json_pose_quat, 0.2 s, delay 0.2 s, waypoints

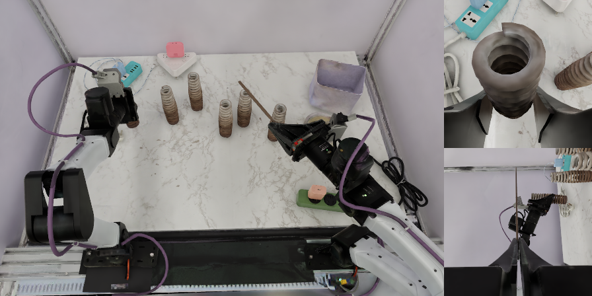R 237 -102 301, 81 58 -1, -1 -1 -100, 3. L 414 324 140, 90 0 -43, 3 -100 7, 47. Camera -184 15 936, 49 1 -87, 2 -100 -1
{"right": {"position": [0.237, -0.102, 0.301], "rotation": [0.624, -0.633, 0.326, -0.322], "gripper": 0.003}, "left": {"position": [0.414, 0.324, 0.140], "rotation": [0.019, 0.844, 0.031, 0.535], "gripper": 0.047}}

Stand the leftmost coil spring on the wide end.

{"right": {"position": [0.238, -0.102, 0.301], "rotation": [0.622, -0.632, 0.330, -0.325], "gripper": 0.000}, "left": {"position": [0.488, 0.323, 0.163], "rotation": [0.009, 0.795, 0.001, 0.606], "gripper": 0.002}}
